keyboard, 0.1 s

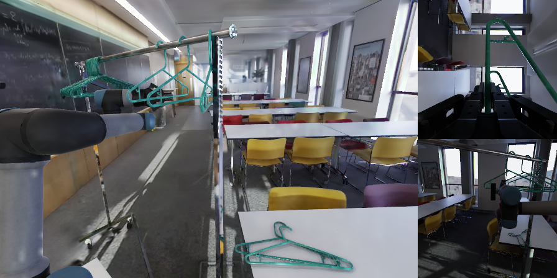R -188 74 956, 96 2 26, 2 -100 2, 9. Camera 723, -1 28 96, 100 3 0

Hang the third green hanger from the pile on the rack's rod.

> x6
